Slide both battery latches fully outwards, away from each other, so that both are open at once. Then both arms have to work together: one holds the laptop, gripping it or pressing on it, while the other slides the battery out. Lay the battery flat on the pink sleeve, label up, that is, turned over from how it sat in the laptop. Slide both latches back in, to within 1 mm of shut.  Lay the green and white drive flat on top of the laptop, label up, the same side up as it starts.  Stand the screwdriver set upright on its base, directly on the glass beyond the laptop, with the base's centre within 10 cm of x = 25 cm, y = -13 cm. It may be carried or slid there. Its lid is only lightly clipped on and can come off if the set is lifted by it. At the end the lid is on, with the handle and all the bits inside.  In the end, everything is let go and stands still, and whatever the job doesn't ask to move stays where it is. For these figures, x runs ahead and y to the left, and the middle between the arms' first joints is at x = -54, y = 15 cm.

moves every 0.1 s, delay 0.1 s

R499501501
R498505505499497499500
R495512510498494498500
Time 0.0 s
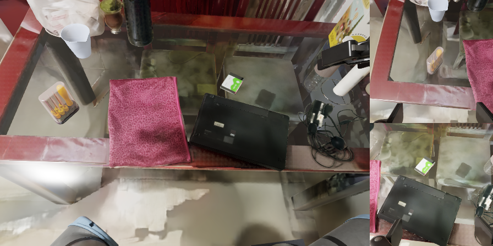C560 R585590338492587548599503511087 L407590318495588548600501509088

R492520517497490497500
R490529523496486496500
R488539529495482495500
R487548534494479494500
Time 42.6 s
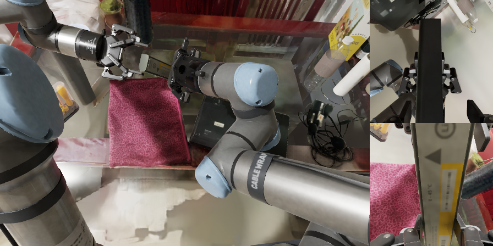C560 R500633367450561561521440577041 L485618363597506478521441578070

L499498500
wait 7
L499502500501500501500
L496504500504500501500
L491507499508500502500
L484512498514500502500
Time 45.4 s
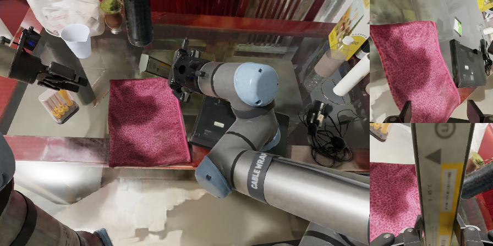C560 R500633367450561561521440577041 L430648361573566517568433469070

L424515496533505534500
L428511494529504533500
L433507493526504532500
L439504492522503530500
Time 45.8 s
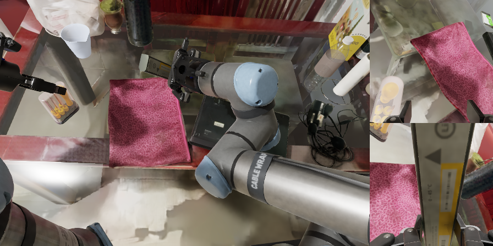C560 R500633367450561561521440577041 L412651360553578534581466452070

L446501492519503527500
L455499492515502523500
L464499493511502518500
L475499494508501513500
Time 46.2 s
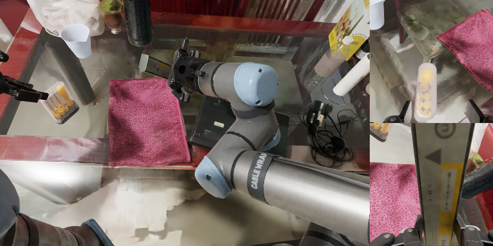C560 R500633367450561561521440577041 L400651358537581545584492447070

L484499496505501508500
L491500498503500505500
L495500499
L498501499
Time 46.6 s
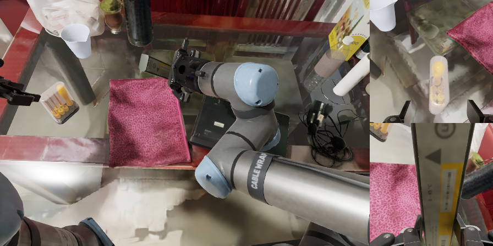C560 R500633367450561561521440577041 L396651358531582548584500446070

hold
hold
hold
hold
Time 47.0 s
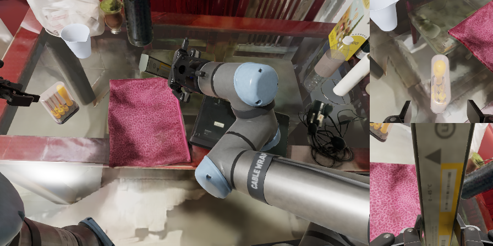C560 R500633367450561561521440577041 L396651357530582549585500447070

hold
R499502501500499498490
R495509503501497493490
R490520505502493485490
R483532508503488476490
R477545510504483466490
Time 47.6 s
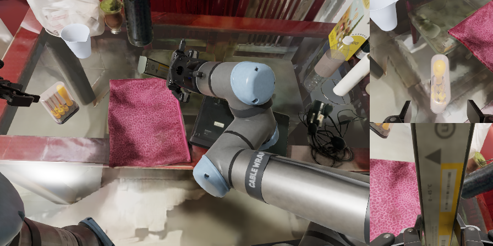C560 R499636368453564560514438577041 L396651357530582549585500447070

R473556511505477458490
R471564510505472451490
R470570509504467446490
R471572506503463443490
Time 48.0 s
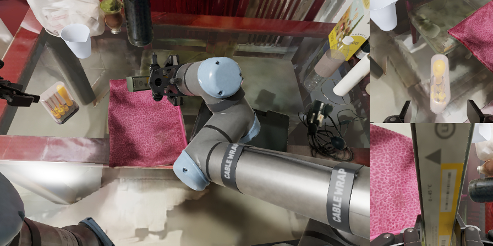C560 R492649370467576555477436574041 L396651357531582549585500447070

R473572504502460441490
R475569501501458442490
R478564499499458444490
R481557497498460448490
